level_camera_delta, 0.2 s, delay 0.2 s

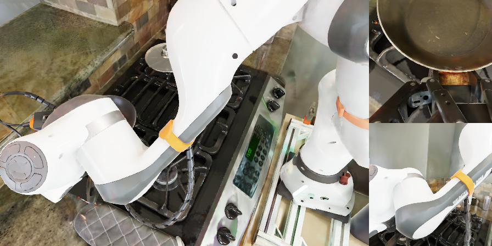R -228 563 338, -5 82 57, 99 -2 13, 41. Camera 685, 0 79 61, 100 0 0

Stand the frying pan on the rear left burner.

R484527495500496503460
